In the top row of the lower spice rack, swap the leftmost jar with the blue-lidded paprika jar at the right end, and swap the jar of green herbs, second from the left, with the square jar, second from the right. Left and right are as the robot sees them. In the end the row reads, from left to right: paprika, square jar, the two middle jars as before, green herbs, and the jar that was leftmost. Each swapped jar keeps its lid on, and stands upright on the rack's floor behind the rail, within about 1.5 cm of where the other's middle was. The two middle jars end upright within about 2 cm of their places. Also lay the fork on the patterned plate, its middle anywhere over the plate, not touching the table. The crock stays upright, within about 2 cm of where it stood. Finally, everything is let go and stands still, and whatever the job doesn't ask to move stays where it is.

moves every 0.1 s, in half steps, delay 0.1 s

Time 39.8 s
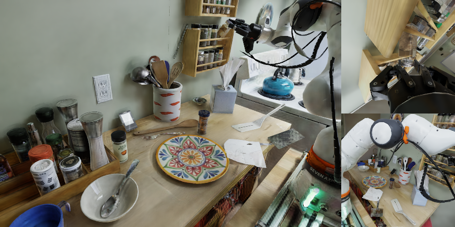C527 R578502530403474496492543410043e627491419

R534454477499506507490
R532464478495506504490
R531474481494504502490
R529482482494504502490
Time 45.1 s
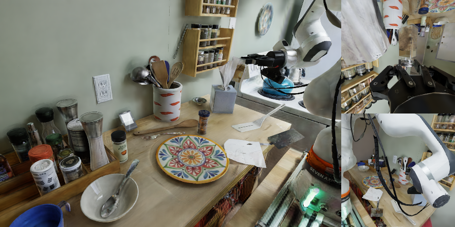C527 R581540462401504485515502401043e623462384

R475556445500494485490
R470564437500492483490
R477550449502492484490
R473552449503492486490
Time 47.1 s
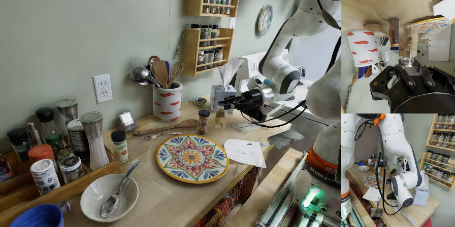C527 R556581430406513470528488405043e615467393

R500534522507498497490
R500530522507498497490
R500528522508498499490
R499528520508496499490
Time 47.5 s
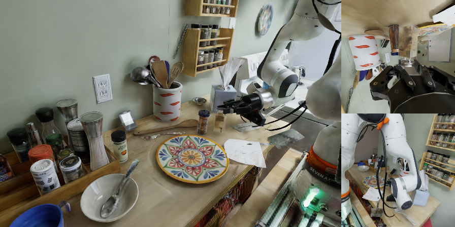C527 R556585430405513471528488405043e615469397

R499530520507496497490
R499530520507496497490e512518525
R499526520507496497490e513514521
R499518520508498499490
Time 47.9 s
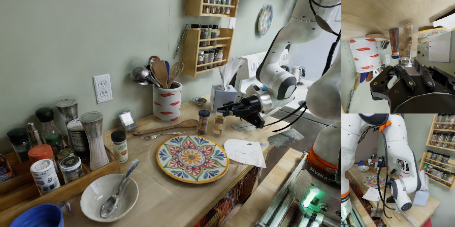C527 R555589430406514470528488405043e615470400

R504512520508498499490
R506508519508498499490
R506506519508498499490
R505506517508498499490
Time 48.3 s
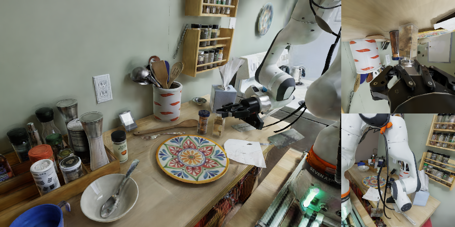C527 R555589430406514470528488405043e616471401

R504506516506498500490
R504504509
R503504501
R503504497
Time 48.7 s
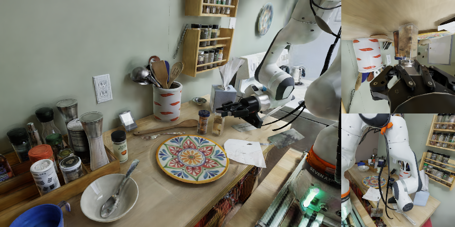C527 R555590433405515471528491404043e616472401

R503502492
R502500495
R502498495
R503498497
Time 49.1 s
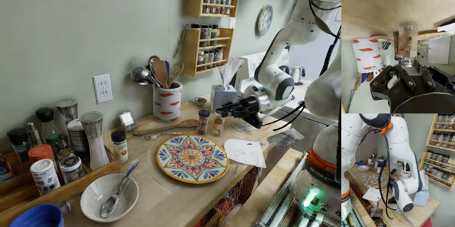C527 R555590433406515470529491405043e616472402

hold
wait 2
R501498497499500498517
R501498497499500498517
R501498497499500498517
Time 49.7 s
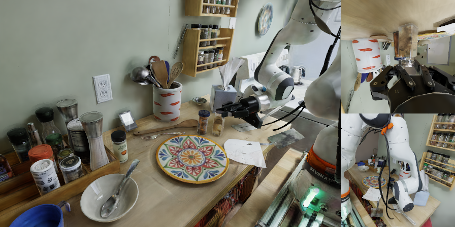C527 R555590432406515470529491405045e616472402

R500498500499500498512
hold
hold
hold
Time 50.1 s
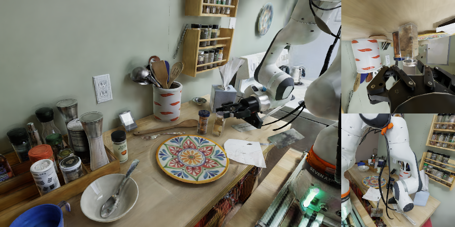C527 R556590432406515469530491405060e616472402

hold
hold
hold
hold
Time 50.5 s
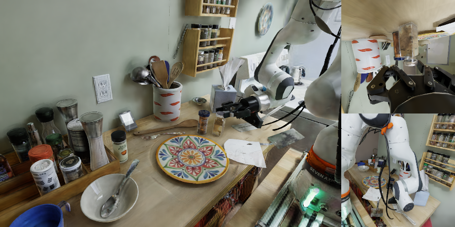C527 R556590432406515469529491405060e616472401

hold
R512488502
R521474504
R531462507498502496500
R533452508495504493500
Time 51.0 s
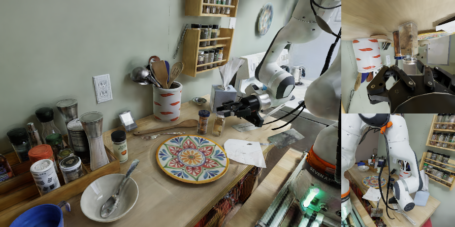C527 R557589433406517470529490405060e617471400

R528448506491508489500
R522446500487512484500
R514448497484514481500
R509450494484514476500
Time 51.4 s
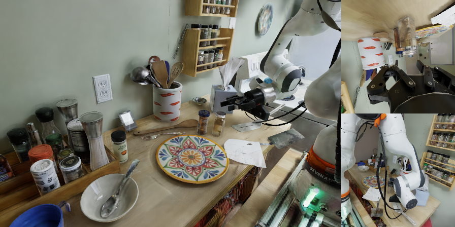C527 R561582436406522473523483404060e617465391

R502450495484516476500
R498448496485518474500
R489436500482520471500
R480424504480524467500
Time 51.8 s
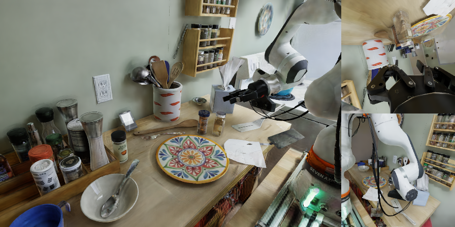C527 R562575437408531478512472405060e616460377

R469410508479528465500
R460400512479532463500
R453392517481536464500
R449390523481538464500
